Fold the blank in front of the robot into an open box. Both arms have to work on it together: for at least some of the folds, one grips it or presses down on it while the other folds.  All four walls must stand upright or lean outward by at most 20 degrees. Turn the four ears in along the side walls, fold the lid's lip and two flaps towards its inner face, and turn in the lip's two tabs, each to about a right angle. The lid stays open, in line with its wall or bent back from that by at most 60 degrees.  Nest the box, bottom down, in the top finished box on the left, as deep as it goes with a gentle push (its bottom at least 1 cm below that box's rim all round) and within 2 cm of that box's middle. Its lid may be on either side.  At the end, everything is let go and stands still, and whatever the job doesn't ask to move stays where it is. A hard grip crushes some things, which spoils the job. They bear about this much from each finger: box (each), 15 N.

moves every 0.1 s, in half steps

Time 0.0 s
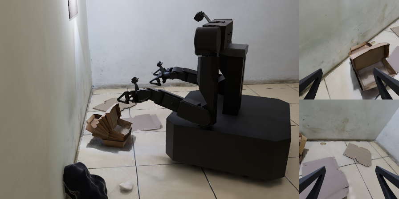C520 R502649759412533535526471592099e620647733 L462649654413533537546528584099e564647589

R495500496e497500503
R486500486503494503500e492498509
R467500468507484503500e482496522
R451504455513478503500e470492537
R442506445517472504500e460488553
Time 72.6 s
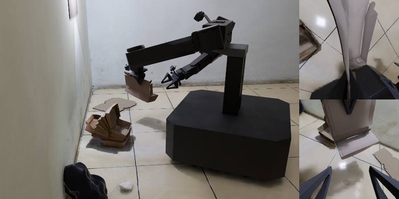C520 R524656740415546474459472587076e616594793 L484648720509595530566472569001e481576634

R545466485524478509514 L486494489501572527500
R542462483522478510509 L486494492503570525500
R528472484513486506506 L487502487500540516500e498490490
R522474482509490505509 L480504486499528514500e497500487
R516470480512488507509 L485502493503536513500
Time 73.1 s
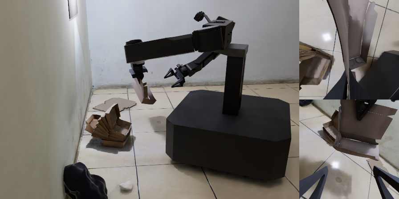C520 R529649739415544471451453573092e619588795 L484646720508595530595484526001e480569634

R519470482511488506505 L492504494501534511500
R515472484508490506500 L488506493501526511500
R510480488505494504500 L484496497501514508500
R508480486505494504505 L481494498501518511500
R507478488511490506505 L485496496501532514500
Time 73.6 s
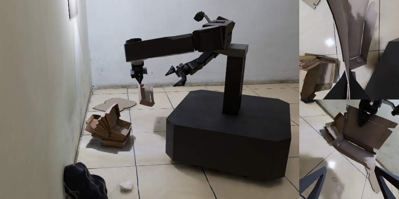C520 R531646737415543470449445566097e620586796 L485647719508595530600491501001e480567634

R507476488512490507500 L487498497501534514500
R504474488512490507500 L484498500501534514500
R503476490506494505500 L487498500501520508500e500498503
R502482491507494503500 L489496504503536515500e501494508
R503488493513492503500 L498496506506564521500
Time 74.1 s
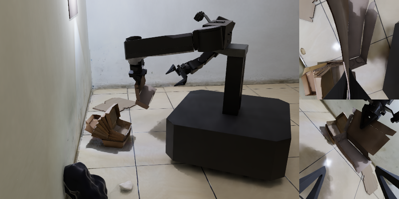C520 R532645736415544470447436556098e620584796 L483647718508595529594503465001e480565635

R502488494507494503500 L496498505505572522500
R501484496 L488494508504572527500
R501486496 L489492507504556521500
R501486496 L492494507503542515500e505490517
R501486496 L495496503501522508500e501500506
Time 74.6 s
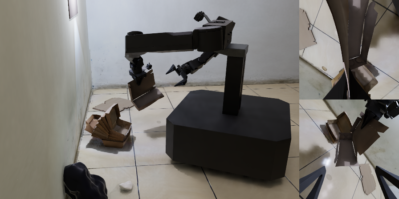C520 R532645736415544470447435554098e620584796 L482648717506596528561519423001e481560641

R501486496 L498494509
R500490497 L504496508
R500494497 L505498507
R500496497 L505498507
L503500505
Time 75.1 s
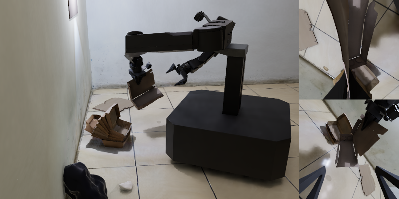C520 R532643735415543469447435554098e620583796 L482647718506595529561520423001e481560641

L502500504
hold
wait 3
R469470493500500510500
R439438487498498522500
R427438479497498516500
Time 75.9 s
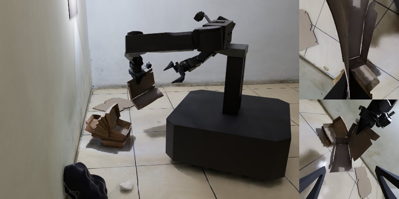C520 R526638734413538469451432554098e618584796 L482647718506595529561520423001e481560641

R432456479499500502500
R438468481500500497500
R437464483498500499500
R436468484500502497500
R436470490503502497500
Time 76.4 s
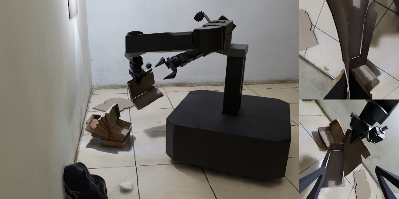C520 R513631729415543469447434553098e608588796 L482647718506595529561520423001e481560641

R455500482499502489500
R473532483498504480500
R488540483497502485500
R493526484499500494500
R507522482
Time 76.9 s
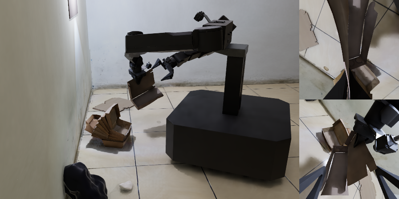C520 R509633725419550469441440554098e600592794 L482647718506595529561520423001e481560641

R517522473499498494500
R522520466497498495500
R524520460
R516518461497498497500
R506514467497500500500
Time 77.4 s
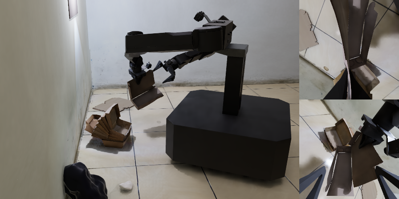C520 R511635720419551470441439554098e599595793 L482647718506595529561520423001e481560641

R495512478499502502500
R492514481498502499500
R498510509504504498500
R502506535508506499500
R493498556507508501500
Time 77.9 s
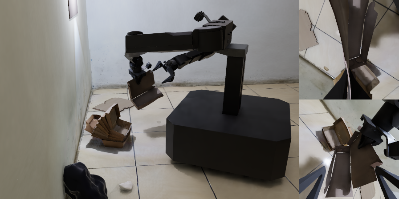C520 R511636721418551473443438554098e598596793 L482647718506595529561520423001e481560641

R481492562506508502500
R476504552501506498500
R477524551501506493500
R493550538500504490500
R501558527498502490500
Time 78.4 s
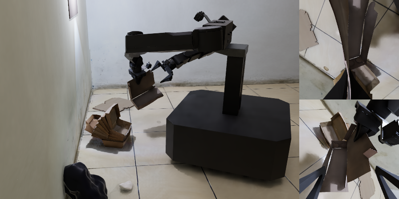C520 R508638728419552473442439554098e600592794 L482647718506595529561520423001e481560641

R509552508497500495500
R517546495495498496500
R523536478497496497500
R523528475497498497500
R526524467
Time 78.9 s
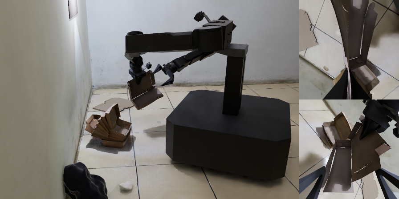C520 R511643727420552470441440554098e601594794 L482647718506596529560519423001e481560641

R526522462
R514516460496498499500
R506514464497500500500
R497514475
R494512479500500500500
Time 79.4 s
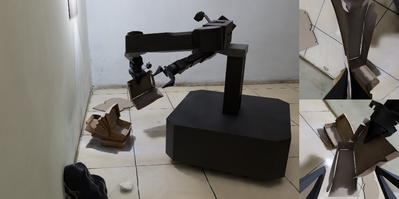C520 R511644722419551471442439554099e600598792 L482647718506596529560519423001e481560641

R506512505504502498500
R520514526504504495500
R534518535503504493500
R540520530502504491500
R535520510498502493500
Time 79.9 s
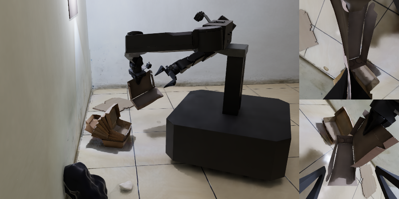C520 R515645728419553475443438553099e604594794 L482647718506596529560519423001e481560641

R532518505497500495500
R528516507
R525514510
R525514507
R523512503
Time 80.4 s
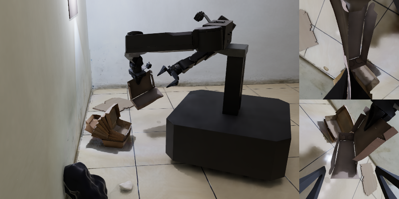C520 R519646731419554475442438553099e608592795 L482647718506596529560519423001e481560641

R515506494496498499500
R507500488495496503500
R504502488
R508508493
R508510493
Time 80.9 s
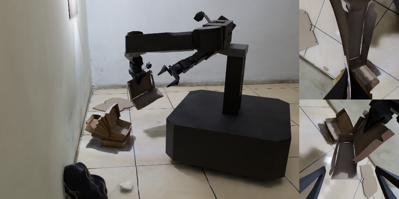C520 R519645730419551472443438554099e608591795 L482647718506596529560519423001e481560641

R508508493
R508508493
R508508493
R505506497
hold
hold
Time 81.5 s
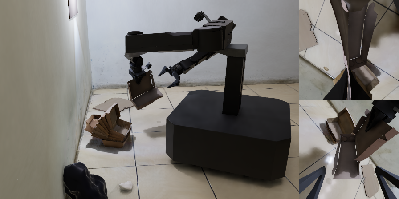C520 R520646730419552472442439554099e608592795 L482647718506596529560519423001e481560641

hold
R487518510501504498500
R474536523503508497500
R466550524495508493500
R465558528489508491500
R465550544491510492500
R462544557492514494500
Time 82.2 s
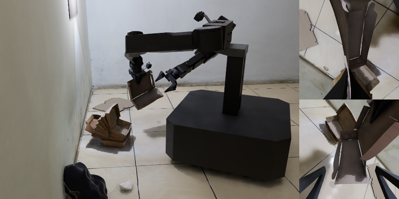C520 R515656732421553470442448562099e605596793 L482647718506596529560519423001e481560641

R470538550489512491500
R479538532484508487500
R491528508483502489500
R498520496485500493500
R503520493491500495500
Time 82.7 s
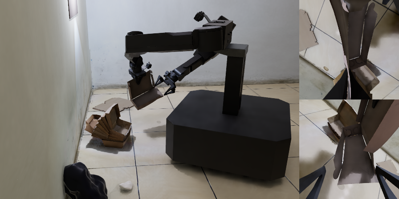C520 R515662733425555464439462569099e604598792 L482647718506596529560519423001e481560641

R509526492497500495500
R511532499504500498500
R508534506512500504500
R503534515519498508500
R501532518522496510500
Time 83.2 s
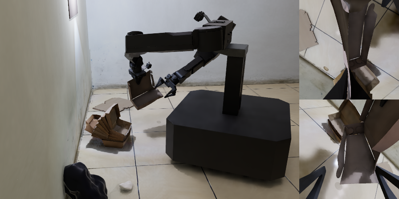C520 R516666733422553466440452564099e604600791 L482647718506596529560519423001e481560641

R486510524523496516500
R473490530525496520500
R474488523514498511483
R482500513504500501483
R478502508503502500475
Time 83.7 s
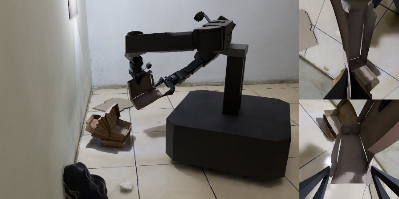C520 R513665735418549470443440556077e603601791 L482647718506595529560520423001e481560641

R478504505500502500485
R476504501500500500479
R475506506503500500488
R473504504502502501480
R473504504502502501488
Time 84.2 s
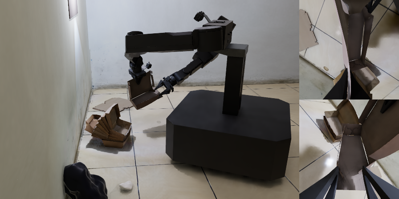C520 R511666733419549469442441556043e601603790 L482647718506595529560520423001e481560641

R478504505503502500494
R477502510
R480500509
R483500512
R502496523506502499500
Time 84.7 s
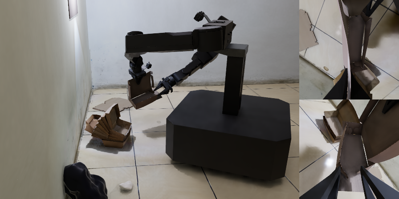C520 R509667732419550469442441556039e600603789 L482647718506595529560520423001e481560641

R519490534506502499500
R530484539
R529482534504502498500
R525486520
R518492509
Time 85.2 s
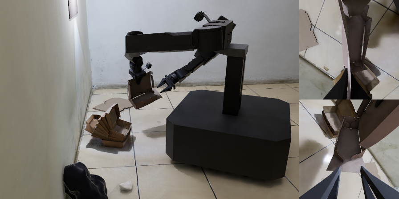C520 R514663739419551472443439554039e605597792 L482647718506595529560520423001e481560641

R516496513498500499506
R513496513498500499506
R514496514
R514496514
R513494513
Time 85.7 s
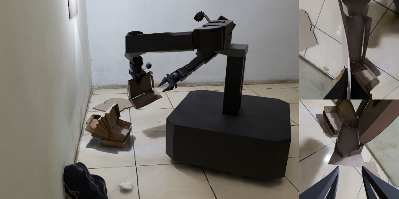C520 R517662741419551471442439554044e607595794 L482647718506595529560520423001e481560641

R510496510
R503496503
R501496496496500502500
R501496496
hold
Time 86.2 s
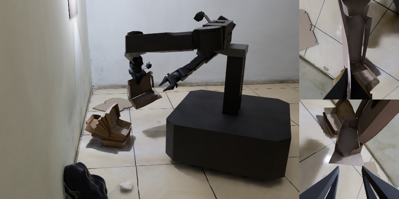C520 R518661741419550471443439555044e608594794 L482647718506595529560520423001e481560641

hold
hold
hold
R493492474498500499495
R487484446496500499495
R480472417490496502500
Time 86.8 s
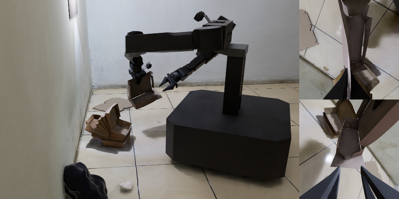C520 R517661737419551471442441556040e607596793 L482647718506595529560520423001e481560641

R482476437492494504500
R479488450503506493494
R477504456514520480494
R462496433510518485495
R453496437510516485500
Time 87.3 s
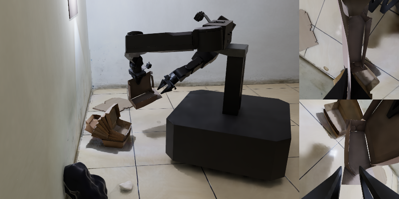C520 R514662724425564486442445560033e597606787 L482647718506595529560520423001e481560641

R453504457513518484500
R450506460511516486500
R451512458513516484500
R451518465515520484500
R464526500517518485500
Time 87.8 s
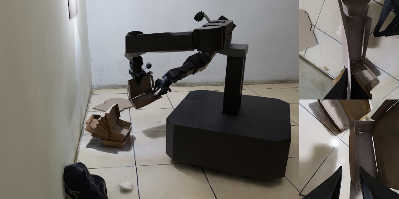C520 R506665713435576504443448564033e581617776 L482647718506595529560520423001e481560641

R479534532517516485500
R483538550515514491500
R472532534507506498500
R471528520
R469526516
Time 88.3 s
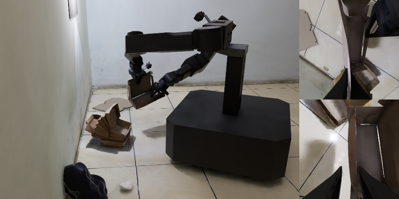C520 R503673718440579512445448565033e578619773 L482647718506595529560520423001e481560641

R477518507504500501481
R486510501502498501481
R490504502500500500482
R492504507500502500493
R493504505498502499500
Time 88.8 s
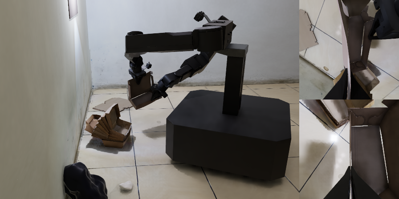C520 R502674717440579510444449565001e578619772 L482647718506595529560519423001e481560641

R495504503497502497500
R497502497
R499500492500500500500
R503500484
R505500484
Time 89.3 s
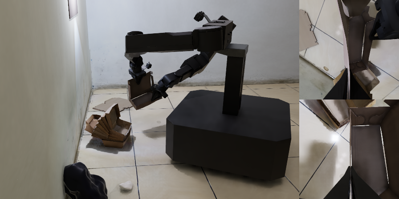C520 R502675716441580510444450566001e577619772 L482647718506595529560519423001e481560641

R505498481
R506496479
R506494479499498502500
R506494477
R505496484
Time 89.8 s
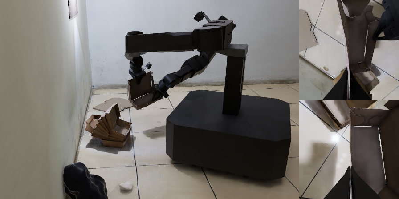C520 R504673714440580510445450567001e578621771 L482647718506595529560519423001e481560641

R502498491502498501500
R502500494
R502502494
R502502494
R502502494
R502502494
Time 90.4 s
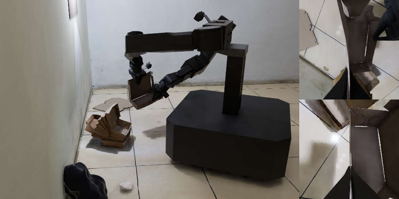C520 R504673714440579510445449566001e578621771 L482647718506595529560519423001e481560641

R502502494
R501500493
hold
hold
hold
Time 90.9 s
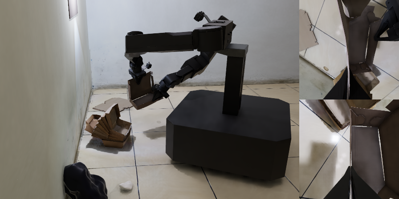C520 R504674713440579510444449566001e577621771 L482647718506596529560519423001e481560641

hold
R500498500500500500521
R500498500500500500521
R508486496497500500517
R515474494496498502506
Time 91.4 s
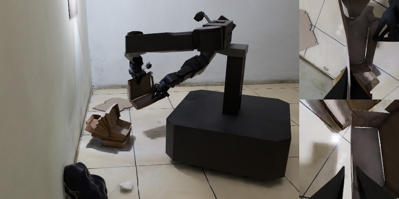C520 R505672711440579509444450566023e579620772 L482647718506596529560519423001e481560641

R533462506493496505506
R549460532493498505500
R554466554491498508506
R547466556488494511505
R540474568490496512507
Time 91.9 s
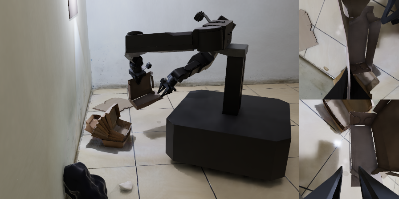C520 R515664717433574497444452567032e591613781 L482647718506595529560519423001e481560641

R534480576489496514504
R530496581487496513506
R523504586490496512500
R512518587488494511506
R502530589488496511500
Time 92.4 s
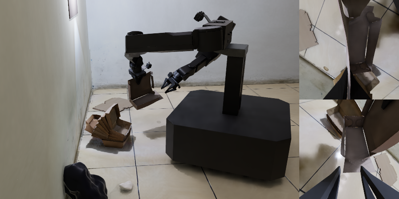C520 R521662729424561477444455569040e606601791 L482647718506595529560519423001e481560641

R499532581
R493536569500504503505
R485530550492498509505
R482536560495500506500
R490532554499502502500
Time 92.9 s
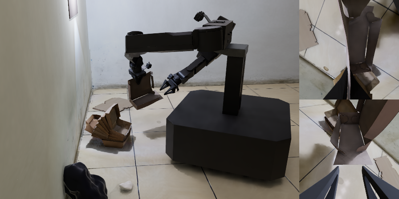C520 R520668738421554470444456570045e608599792 L482647718506595529560519423001e481560641

R491504521492498507500
R492480488482490513500
R492486494490494510500
R494500513
R495504519
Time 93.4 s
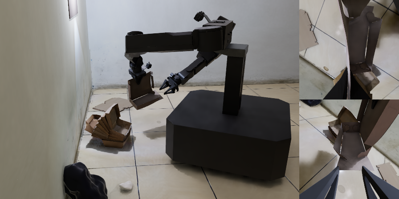C520 R519665735420545460442459570045e608599792 L482647718506595529560519423001e481560641

R495504519
R495504519
R495504519
R496504517
R498504512
R499502507
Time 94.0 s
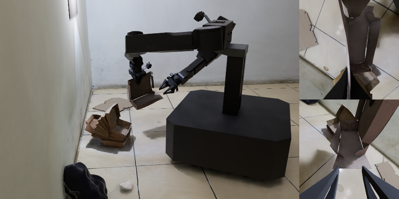C520 R518666737420545462443458571045e608599792 L482647718506595529560519423001e481560641

hold
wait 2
R487510500
R473520499
R461514484499498504500
R459498472498494509500
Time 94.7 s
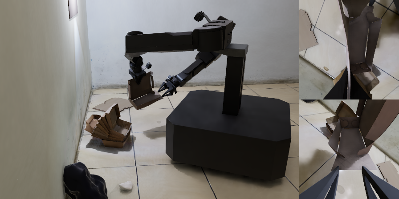C520 R515670735420546461443459571045e606602790 L482647718506596529560519423001e481560641

R462490474499494507500
R463492483
R467494486
R470496486
R472494487503500503500
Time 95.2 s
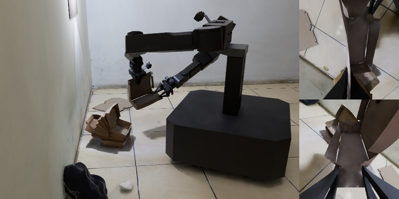C520 R510670732420545460442459571045e601606788 L482647718506596529560519423001e481560641

R472494487
R479490488
R484492495503498503500
R506492512506498499500
R522490523504500498500
